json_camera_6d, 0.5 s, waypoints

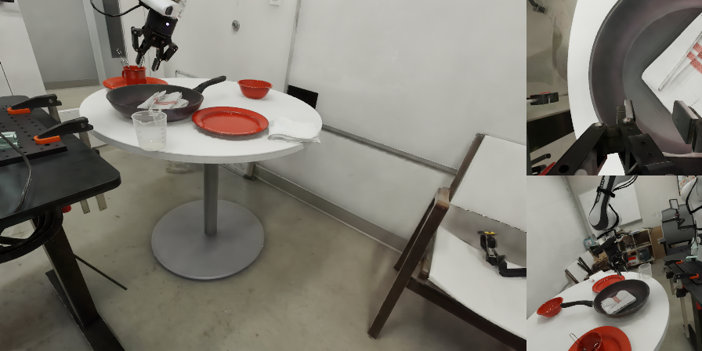R -358 -340 808, -52 71 48, 68 0 74, 42. Camera 336, 11 -85 -52
{"arm": {"position": [-0.358, -0.340, 0.808], "rotation": [-0.523, -0.705, 0.479, 0.676, -0.001, 0.737], "gripper": 0.042}}

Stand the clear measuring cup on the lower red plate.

{"arm": {"position": [-0.260, -0.213, 0.670], "rotation": [-0.210, -0.555, 0.805, 0.947, 0.088, 0.308], "gripper": 0.042}}
